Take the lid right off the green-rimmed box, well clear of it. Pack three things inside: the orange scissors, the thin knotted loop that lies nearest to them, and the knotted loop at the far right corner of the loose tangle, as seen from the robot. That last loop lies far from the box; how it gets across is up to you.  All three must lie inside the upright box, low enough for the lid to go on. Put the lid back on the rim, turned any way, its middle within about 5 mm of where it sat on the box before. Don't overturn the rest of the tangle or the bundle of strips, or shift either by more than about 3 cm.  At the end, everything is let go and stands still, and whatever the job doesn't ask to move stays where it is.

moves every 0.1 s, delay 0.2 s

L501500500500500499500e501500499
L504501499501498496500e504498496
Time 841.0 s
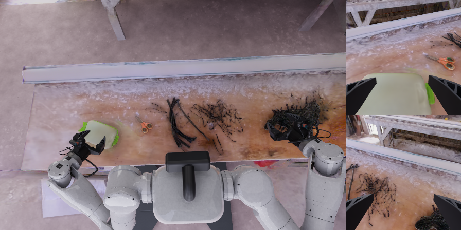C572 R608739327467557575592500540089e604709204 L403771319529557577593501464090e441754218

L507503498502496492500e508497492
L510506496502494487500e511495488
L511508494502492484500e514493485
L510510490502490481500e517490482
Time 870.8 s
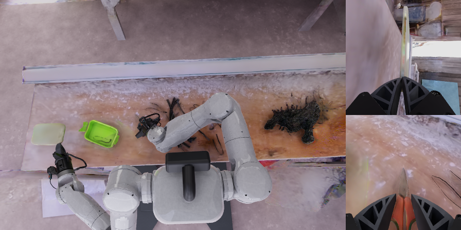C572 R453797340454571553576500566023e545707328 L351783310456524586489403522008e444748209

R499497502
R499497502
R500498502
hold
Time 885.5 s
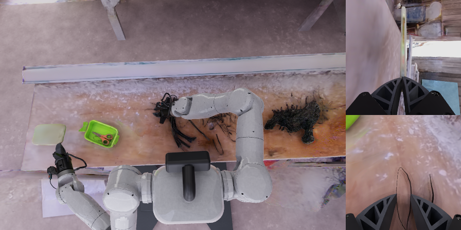C572 R469806358431570517524499597021e564701330 L351783310456524586489403522007e444748209

R500502497499500500480
R500502498
R500502498
R500502498
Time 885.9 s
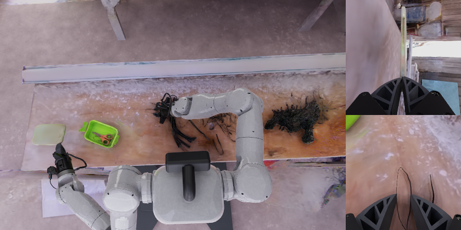C572 R468806358431570517524500597021e564701330 L351783310456524586489403522007e444748209

R500502498
R500502498
R500502498
R500502498
R501502498
R501502498
R501502498
R501502498
R501502498
R501502498
R501496498
R500490498
R501485500
R500481505
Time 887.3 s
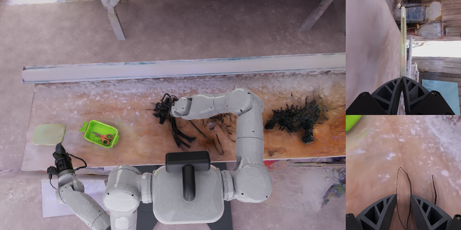C572 R468806357431571516523500597021e564701330 L351783310456524586489403522007e444748209

R500481505
R499481504
R500481504
R500485504
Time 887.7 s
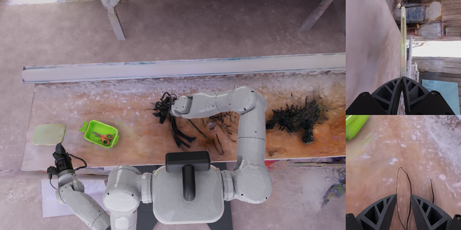C572 R468800356431571516523501597021e565697330 L351783310456524586489403522007e444748209

R500492504
R500496503
R500496503
R500496503
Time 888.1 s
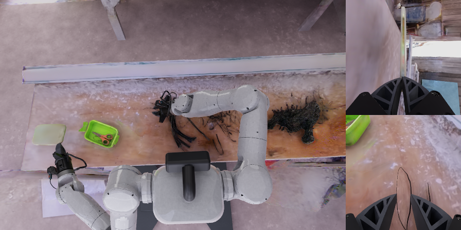C572 R468797356431571516523500597021e566694330 L351783310456524586489403522007e444748209

R500496503
R499497502
hold
hold
hold
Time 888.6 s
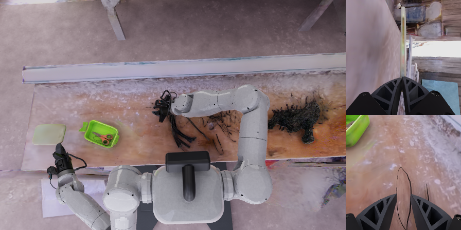C572 R468796357431571516523500597021e566694330 L351783310456524586489403522007e444748209

hold
R491500500e494503501
R466501497499500501490e480514502
R432500489497501503490e461528502
R403495476494503505490e445540497
R388488463490505508490e436546489
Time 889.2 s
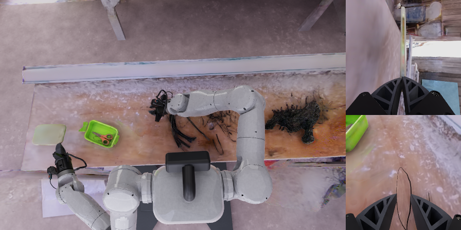C572 R460796357431571517525501597021e561698330 L351783310456524586489403522007e444748209

R386481450484507509490e433547479
R398478442480508508490e436543471
R415477443478508507490e444534468
R439481450480506505490e457524470
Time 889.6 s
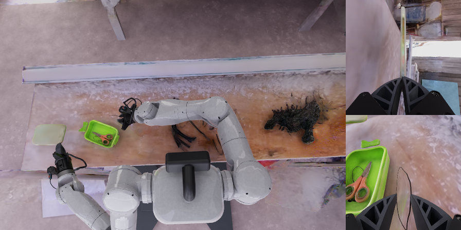C572 R418791341427567511532520593021e538714324 L351783310456524586489403522007e444748209

R464488469487504503490e474514480
R485495487494501502490e489505491
R497499497
hold
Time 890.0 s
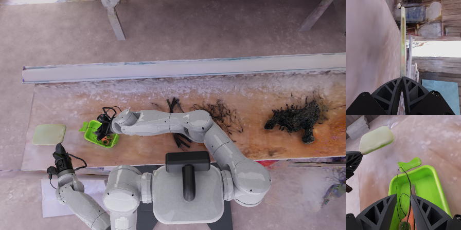C572 R397785324424565501537542583021e523723314 L351783310456524586489403522007e444748209

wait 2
R500507499
R500513500
R500517500
R499516498
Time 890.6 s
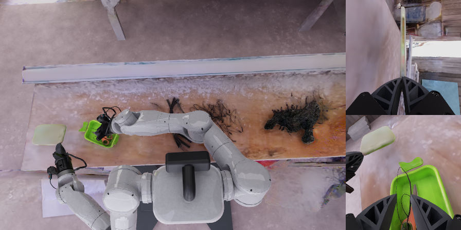C572 R397786324424564501537543583021e522724314 L351783310456524586489403522007e444748209

R499515498
R499510499
R499510498
R499513498
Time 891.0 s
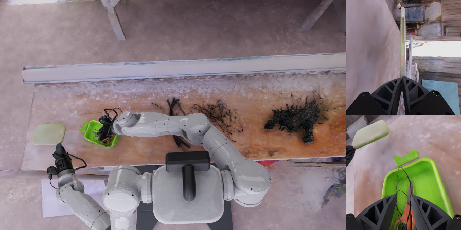C572 R397792324424565501537543582021e521726312 L351783310456524586489403522007e444748209

R500516498e497511491
R500515499e496511490
R499514498
R498508498
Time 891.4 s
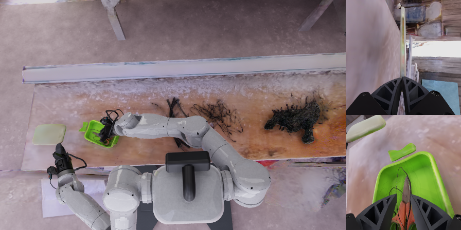C572 R398797324424565501537542583021e520728310 L351783310456524586489403522007e444748209

R499504498500501500514
R498501498500500500510
R498501498500500500507
R499500498
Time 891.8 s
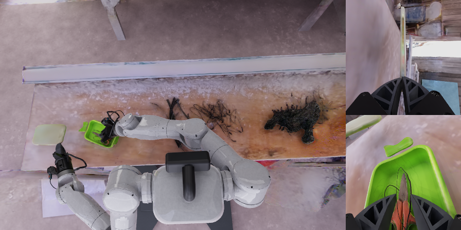C572 R398800324424565501538543582026e519730308 L351783310456524586489403522007e444748209

R501495498
R502489498
R504485502
R504484503
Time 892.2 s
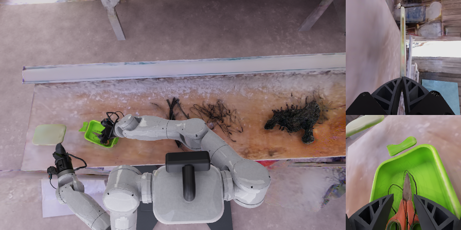C572 R398799323424565501537543582030e520730308 L351783310456524586489403522007e444748209

R503487502
R502487502e506502503
R501486502e505502502
R500484501
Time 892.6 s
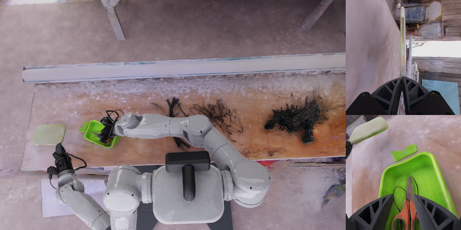C572 R399793323424565501537542583030e523729311 L351783310456524586489403522007e444748209

R500485501
R500486502
R500492502
R500497502
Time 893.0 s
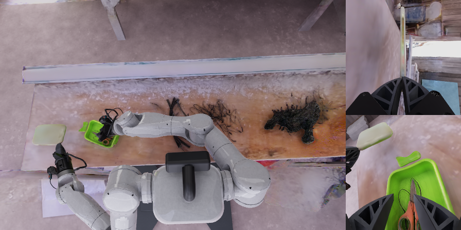C572 R399788323424565501537543582030e524729312 L351783310456524586489403522007e444748209

R501500502
R501500502
R501500502
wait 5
R509501510501499500500e507496506
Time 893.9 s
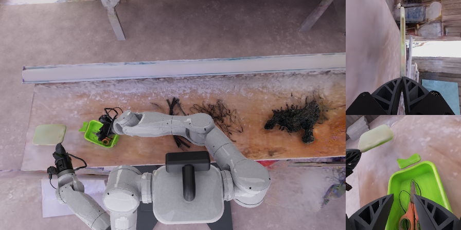C572 R399786324424565501537543582030e526728314 L351783310456524586489403522007e444748209

R533503536501498499500e525485521
R563501567e546470534
R583492586e559458536
R582482580501503499500e557456528
R557483553e539468515
